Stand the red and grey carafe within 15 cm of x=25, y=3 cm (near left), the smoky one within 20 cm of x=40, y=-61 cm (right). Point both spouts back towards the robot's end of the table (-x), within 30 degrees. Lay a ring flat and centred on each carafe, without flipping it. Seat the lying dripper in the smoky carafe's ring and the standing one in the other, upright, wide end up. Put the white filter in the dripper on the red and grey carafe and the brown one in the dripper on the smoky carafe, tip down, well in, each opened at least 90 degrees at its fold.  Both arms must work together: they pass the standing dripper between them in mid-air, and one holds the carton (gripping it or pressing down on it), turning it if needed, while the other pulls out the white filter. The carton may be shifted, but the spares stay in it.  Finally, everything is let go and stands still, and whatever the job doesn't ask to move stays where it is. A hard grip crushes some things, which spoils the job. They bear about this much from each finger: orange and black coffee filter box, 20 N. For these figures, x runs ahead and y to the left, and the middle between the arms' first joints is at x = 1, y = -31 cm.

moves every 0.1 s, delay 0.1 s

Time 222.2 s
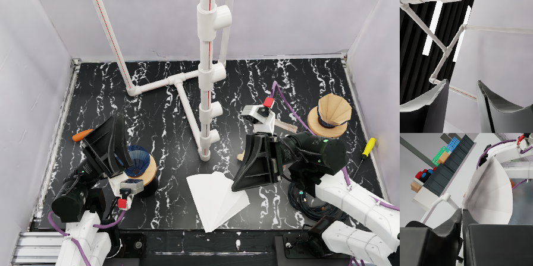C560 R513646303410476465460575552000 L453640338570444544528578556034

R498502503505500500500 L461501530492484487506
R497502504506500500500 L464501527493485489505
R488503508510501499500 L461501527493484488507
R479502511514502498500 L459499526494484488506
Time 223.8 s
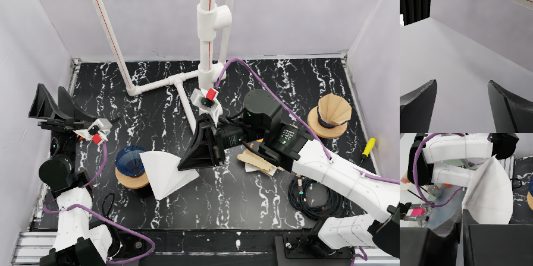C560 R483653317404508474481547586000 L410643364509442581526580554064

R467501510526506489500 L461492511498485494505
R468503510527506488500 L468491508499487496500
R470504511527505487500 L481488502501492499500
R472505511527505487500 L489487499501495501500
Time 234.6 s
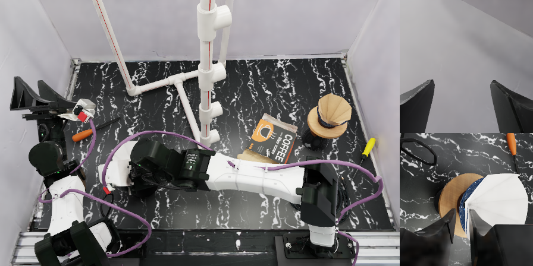C560 R449692327420558516485455588015 L398642368493445583522580555069

R499498500
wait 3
R500497499
R501495498
R504489495
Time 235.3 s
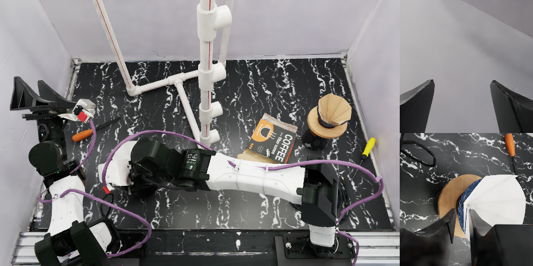C560 R449691327419557516486454588015 L398642368493445583522580555069

R508485492
R519480490499501498500
R529478489498501496500
R541485494496504494500
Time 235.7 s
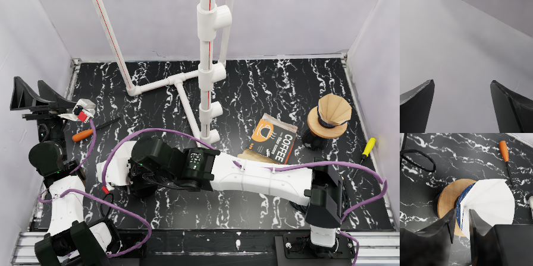C560 R450685325417554516487453587015 L398642368493445583522580555069

R549493498494505493500
R545506501494506491500
R548525505492507488500
R549540511490508485500
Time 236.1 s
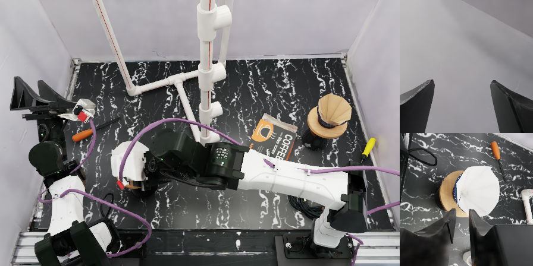C560 R462671322415550518491453588015 L398642368493445583522580555069

R552549514488509483500
R554550514487510484494
R553546512487509486494
R552546509487509487500
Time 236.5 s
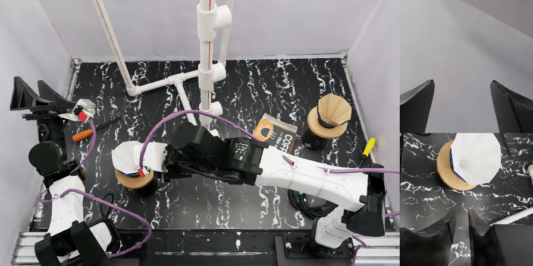C560 R474677327421557522497459591012 L398642368493445583522580555069

R538540505489506488500
R537543505488506488500
R538546505487506487500
R546552507486508486500
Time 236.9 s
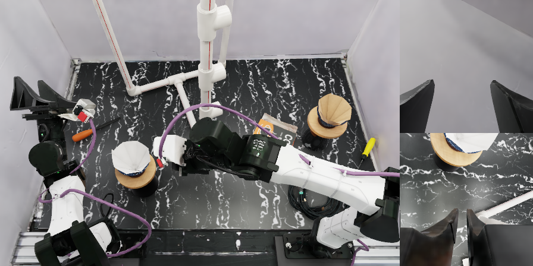C560 R484681331425561525502465594010 L398642368493445583522580555069

R539545504488506488500
R539543502488506489500
R539544501487506489500
R545549504486508488500
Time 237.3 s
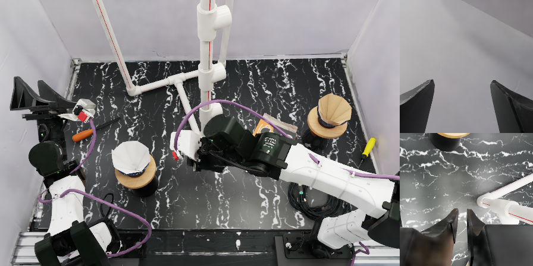C560 R494687334430566527508470595010 L398642368493445583522580555069

R538545502487506488500
R538545500487506489490
R539546499486506489490
R546550501485508489495
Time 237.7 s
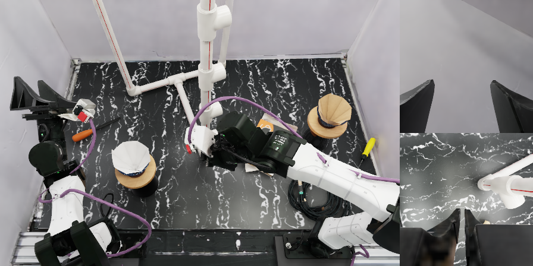C560 R505694338435571528515476596000 L398642368493445583522580555069

R538543499486506490500
R538544497486506490500
R539545495485505490500
R546550497484507489500
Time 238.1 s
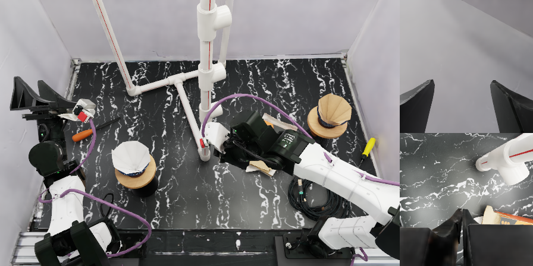C560 R514700341440574529523481595000 L398642368493445583522580555069

R538544496486505490500
R537543494486505490500
R538544493485504490500
R545549495484506490500
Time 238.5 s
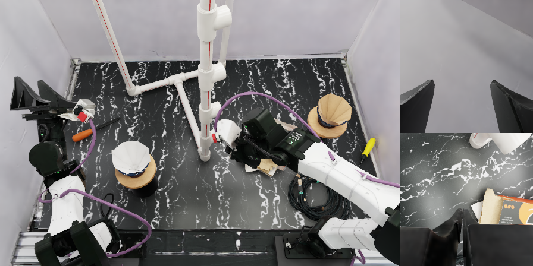C560 R523706345445578530532487594000 L398642368493445583522580555069

R539543493486505490500
R536546490485504491500
R534547490485503492500
R533548490485503492500
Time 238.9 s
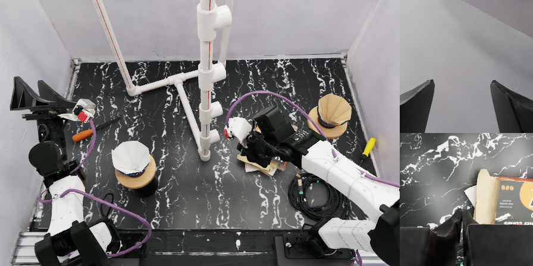C560 R533713347451582530540490591000 L398642368493445583522580555069

R531553492486504492500
R523555491487501494500
R516558490488499495500
R512557490489499496500
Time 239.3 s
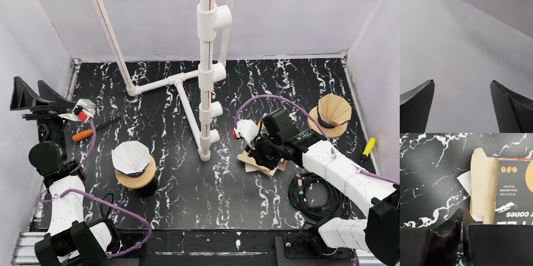C560 R540722348457586528545493589000 L398642368493445583522580555069

R508550492491498497500
R507543495493497498500
R509534498493497499500
R511529499493497499500
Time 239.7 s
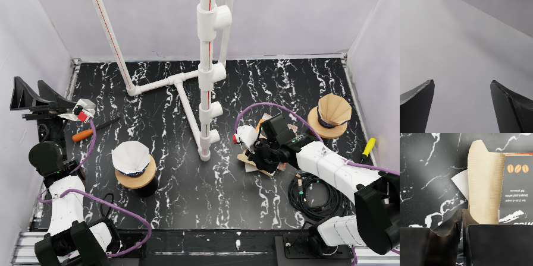C560 R541731351458587527545494589000 L398642368493445583522580555069

R513525499492497498500
R512523498491497498500
R511520497491497498500
R509517498492497499500
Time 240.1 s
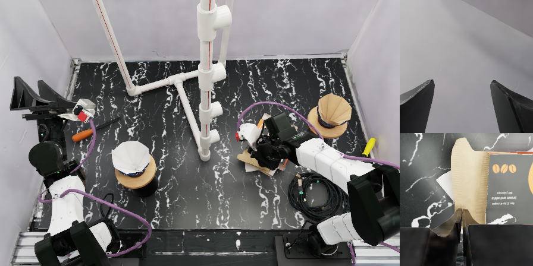C560 R544734354458587527546494589000 L398642368493445583522580555069

R507514497493497499500
R507515495493497499500
R505515492492497499500
R504515491492497499500
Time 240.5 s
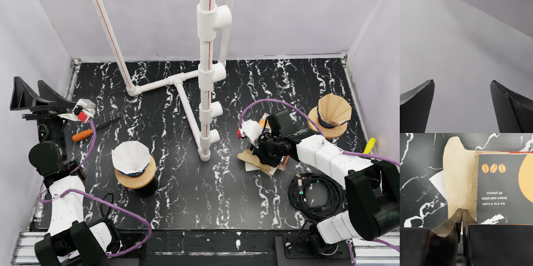C560 R545734356458587527545494589000 L398642368493445583522580555069

R503514488492497499500
R502512484492497499500
R500503480492498499500
R498494477492498499500
R498478475491498499500
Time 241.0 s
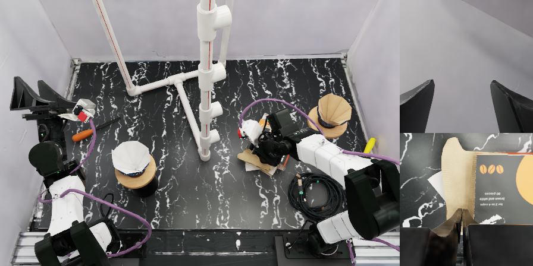C560 R545733356458586527545494589000 L398642368493445583522580555069

R499467475491499498500
R501461475490500498527
R504462472488500497527
R507466470486500495540
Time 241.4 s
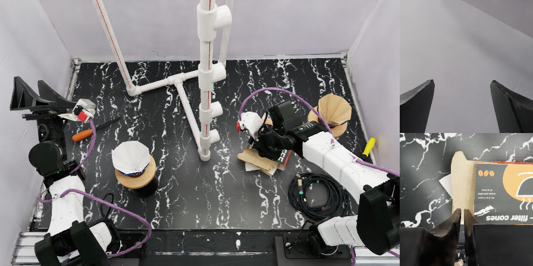C560 R542716356455583531544490589025 L398642368493445583522580555069

R508468470485500495529
R508479471485500494529
R509490472485501494514
R509504473486501494505
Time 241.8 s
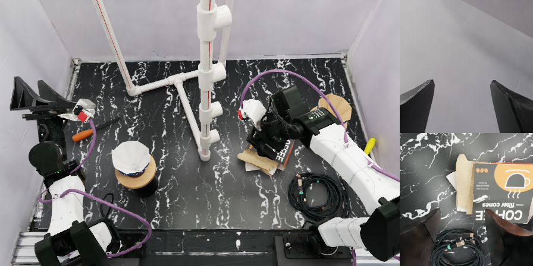C560 R541702354454584530543491590059 L398642368493445583522580555069

R509512477486501495500
R508514481488500495500
R507514484489500496500
R506513486490500496500
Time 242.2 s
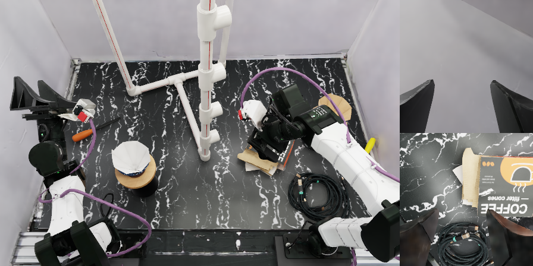C560 R542702351456586527543494590059 L398642368493445583522580555069

R506512487491500497500
R505511488492500497500
R503510491493500498500
R501509494495500498500
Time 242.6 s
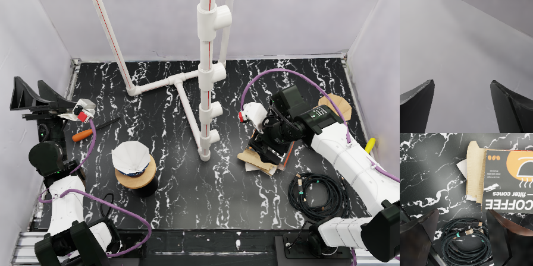C560 R543703349458588523543497590059 L398642368493445583522580555069

R500507497496500499500
R499504498
hold
hold
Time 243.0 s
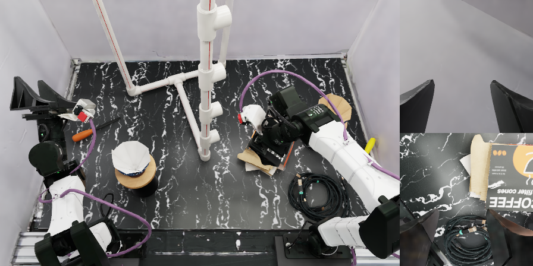C560 R543704348459589520544499590059 L398642368493445583522580555069

hold
hold
hold
hold
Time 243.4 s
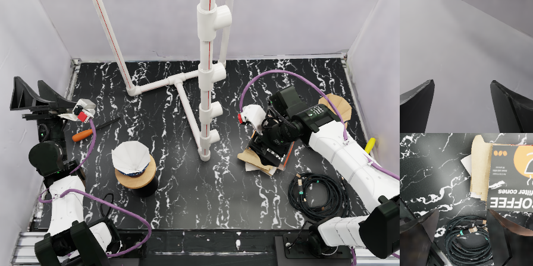C560 R543704348459589520544500590059 L398642368493445583522580555069

hold
hold
hold
hold
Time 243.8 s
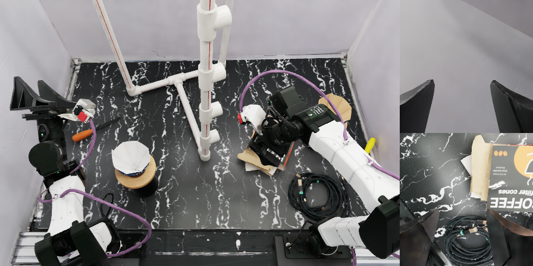C560 R543704348459589520544500590059 L398642368493445583522580555069

hold
hold
hold
hold
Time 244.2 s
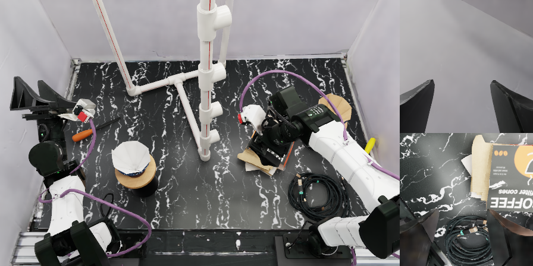C560 R543705348459589520544500590059 L398642368493445583522580555069

done
